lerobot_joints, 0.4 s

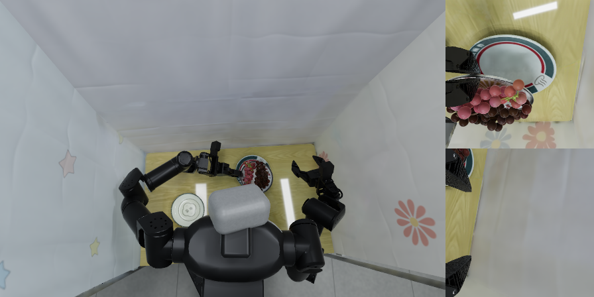R joints 18 -7 -28 -154 19 70 60, 380 -340 244, 80 21 -57, 26 -97 1, 92. L joints -41 40 -68 -95 130 42 25, 317 -61 89, -6 -77 -64, -6 -63 77, 4. Camera 57 45 1373, 30 0 -95, 3 -100 1
{"right_j1.pos": 17.8, "right_j2.pos": -6.5, "right_j3.pos": -27.8, "right_j4.pos": -153.6, "right_j5.pos": 18.7, "right_j6.pos": 69.8, "right_j7.pos": 60.0, "right_grip.pos": 100, "left_j1.pos": -41.3, "left_j2.pos": 39.8, "left_j3.pos": -67.9, "left_j4.pos": -94.6, "left_j5.pos": 129.6, "left_j6.pos": 41.7, "left_j7.pos": 24.6, "left_grip.pos": 4}

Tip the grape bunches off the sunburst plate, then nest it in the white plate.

{"right_j1.pos": 17.8, "right_j2.pos": -6.5, "right_j3.pos": -27.8, "right_j4.pos": -153.6, "right_j5.pos": 18.7, "right_j6.pos": 69.8, "right_j7.pos": 60.0, "right_grip.pos": 100, "left_j1.pos": -43.9, "left_j2.pos": 43.0, "left_j3.pos": -64.6, "left_j4.pos": -91.2, "left_j5.pos": 130.3, "left_j6.pos": 49.3, "left_j7.pos": 25.2, "left_grip.pos": 0}
